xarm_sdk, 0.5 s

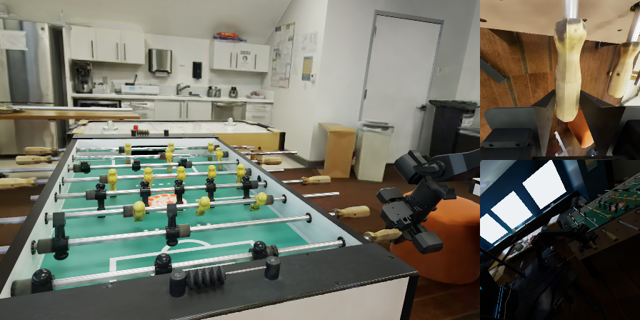R 419 -279 74, 38 -24 -89, 76 -47 45, 31. Camera 271 600 456, 59 -77 -25, -78 -62 6
arm.set_servo_cartesian([419.5, -279.3, 73.8, 153.4, 0.3, 58.2])
arm.set_gripper_position(309)

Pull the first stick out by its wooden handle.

arm.set_servo_cartesian([404.8, -303.8, 74.3, 153.2, 0.3, 58.2])
arm.set_gripper_position(239)
